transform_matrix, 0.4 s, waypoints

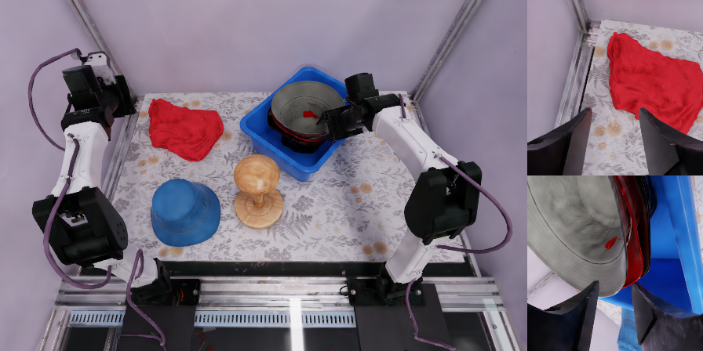R 437 -153 185, 51 19 -84, -79 -28 -55, 35. L 469 431 271, 88 15 -45, 17 -99 0, 50. Camera -123 12 859, 51 2 -86, 0 -100 -2
right matrix: 0.336 -0.790 0.513 0.437 -0.942 -0.276 0.191 -0.153 -0.010 -0.547 -0.837 0.185; gripper: 0.035
left matrix: 0.440 0.170 0.882 0.469 0.078 -0.986 0.150 0.431 0.895 0.003 -0.447 0.271; gripper: 0.050

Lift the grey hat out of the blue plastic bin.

right matrix: 0.336 -0.797 0.501 0.450 -0.942 -0.279 0.188 -0.148 -0.010 -0.535 -0.845 0.167
left matrix: 0.440 0.171 0.882 0.469 0.081 -0.985 0.151 0.431 0.894 0.005 -0.447 0.271
